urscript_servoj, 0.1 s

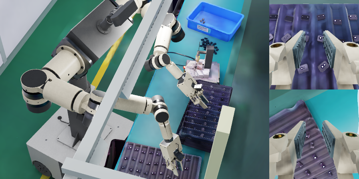R joints 32 92 146 36 103 -55 -129, 776 -289 130, 32 -2 -95, -18 -98 -3, 24. L joints -45 117 22 -50 -72 78 -97, 721 88 170, 65 17 -74, 25 -97 0, 25. Base. Head 0 60. Camera 1170 -1301 1761, -36 59 -72, 85 52 0
servoj([0.5646, 1.6084, 2.5509, 0.6340, 1.7996, -0.9599, -2.2506]) # right
rq_move(174) # right
servoj([-0.7892, 2.0466, 0.3787, -0.8641, -1.2502, 1.3590, -1.6882]) # left
rq_move(171) # left
set_base([0.000, 0.000, 0.0000])
set_head([0.0006, 1.0453])

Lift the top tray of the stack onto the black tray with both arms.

servoj([0.5636, 1.7817, 2.5535, 0.6180, 1.7031, -0.8822, -2.2701]) # right
rq_move(171) # right
rq_move(172) # left
set_base([0.000, 0.000, 0.0003])
set_head([-0.0007, 1.0452])
